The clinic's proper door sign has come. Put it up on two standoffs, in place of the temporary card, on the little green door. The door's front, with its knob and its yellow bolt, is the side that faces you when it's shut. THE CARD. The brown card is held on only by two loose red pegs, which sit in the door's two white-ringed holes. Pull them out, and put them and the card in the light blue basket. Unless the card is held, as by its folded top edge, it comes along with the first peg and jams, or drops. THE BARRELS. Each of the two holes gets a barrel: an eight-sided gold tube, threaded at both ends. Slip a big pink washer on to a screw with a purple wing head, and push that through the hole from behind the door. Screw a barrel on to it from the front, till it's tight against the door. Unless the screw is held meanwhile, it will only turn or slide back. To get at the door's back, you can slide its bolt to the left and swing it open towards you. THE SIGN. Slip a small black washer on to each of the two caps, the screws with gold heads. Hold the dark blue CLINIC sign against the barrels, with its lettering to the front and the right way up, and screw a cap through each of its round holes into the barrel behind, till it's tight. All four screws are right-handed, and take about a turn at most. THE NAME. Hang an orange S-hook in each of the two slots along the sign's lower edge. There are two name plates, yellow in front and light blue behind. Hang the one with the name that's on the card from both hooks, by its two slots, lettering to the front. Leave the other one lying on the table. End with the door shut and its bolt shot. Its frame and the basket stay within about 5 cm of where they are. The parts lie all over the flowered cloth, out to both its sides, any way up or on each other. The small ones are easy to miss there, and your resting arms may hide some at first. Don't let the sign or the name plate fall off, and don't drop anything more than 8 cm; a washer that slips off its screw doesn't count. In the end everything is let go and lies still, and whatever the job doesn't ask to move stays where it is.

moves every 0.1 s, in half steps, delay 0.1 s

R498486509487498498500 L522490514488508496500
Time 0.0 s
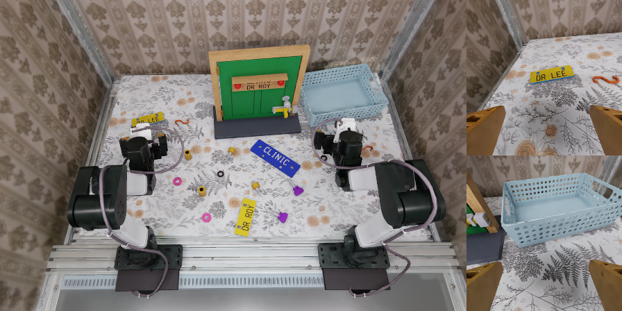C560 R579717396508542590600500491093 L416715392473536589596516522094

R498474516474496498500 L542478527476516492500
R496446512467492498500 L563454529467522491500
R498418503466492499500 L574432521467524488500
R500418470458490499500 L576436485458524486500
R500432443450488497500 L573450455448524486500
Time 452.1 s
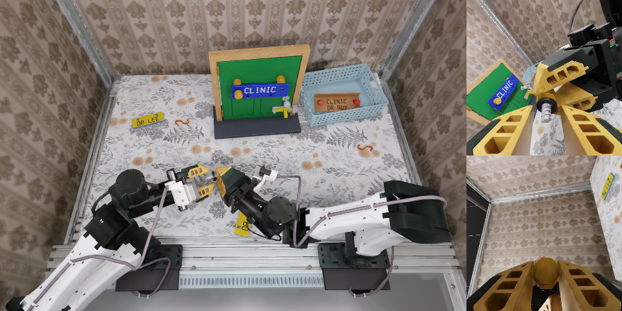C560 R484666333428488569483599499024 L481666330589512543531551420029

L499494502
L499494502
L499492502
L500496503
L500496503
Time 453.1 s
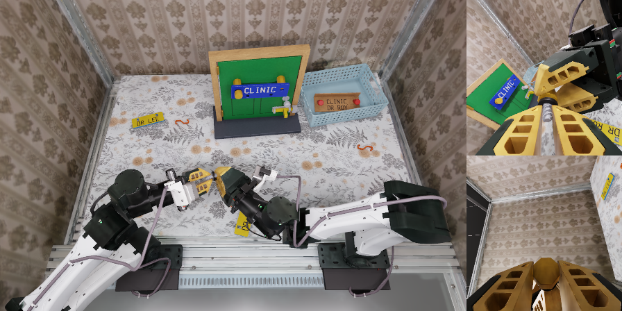C560 R484666333428488568483599499024 L481666330589512544532552421010

L502500501500498500491
L502500501500500500491
hold
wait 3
R500500500500500500522
R500500500500500500522
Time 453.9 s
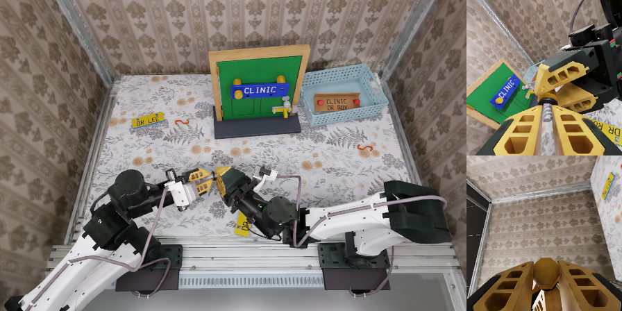C560 R484666333428488568483599499024 L481666330589512544532552421010

R500500500500500500519
hold
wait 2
R500500500503486500500
R500500500506474499500
R501500498508462499500
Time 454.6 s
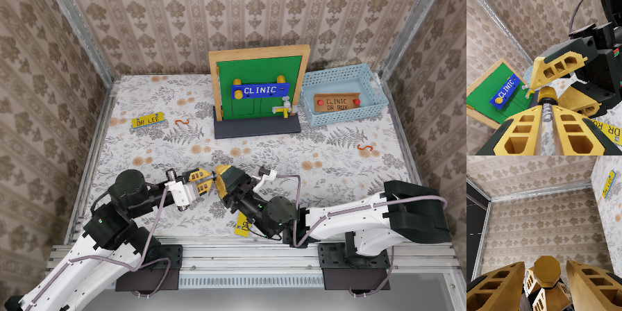C560 R483666333426488566483599500044 L481666331589513544532552421010

R505502494508454499500
R503504482508448499500
R498506476508446499500
R499510472507444498500
R500508470507442498500
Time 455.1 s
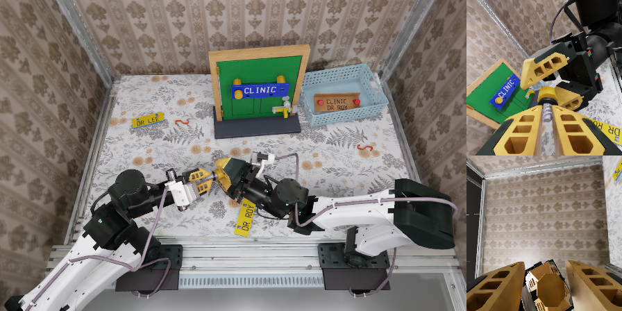C560 R483665336413485547484599502044 L481666331589513544532552421010

R504504468507442500500
R503502465507442500500
R505502464507442500500
R502504464507442500500
R500506470507442500500
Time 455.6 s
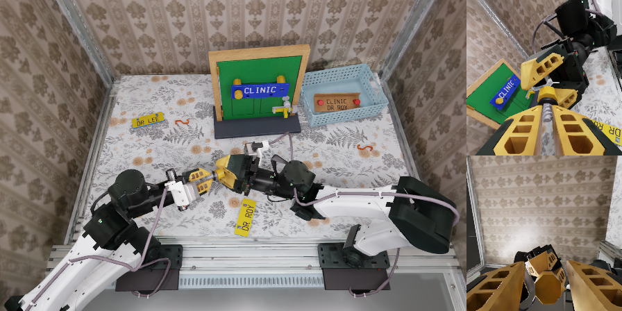C560 R484666335403485518485599501044 L481666331589512544532552421010

R497502470507442500500
R499488472508444503500
R501484471509444504500
R505488474509444504500
R505492476509446504500
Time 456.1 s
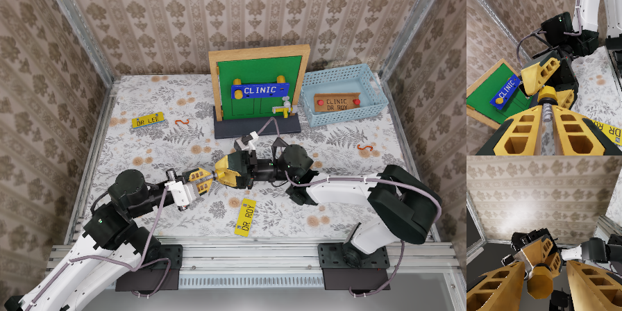C560 R484667334402486487486599500044 L481666331589512544532552421010

R507494478509446502500
R510494477509446502500
R510494480506462502500
R510498483503476500500
R508498486500488500500
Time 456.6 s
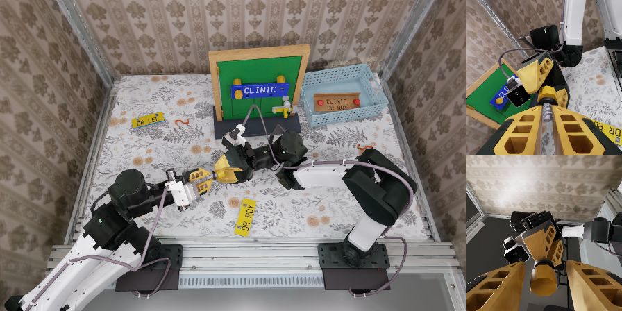C560 R484666332410486458484599501044 L481666331589512544532552421010

R504498495
hold
R498502506
R498502506
R498504506
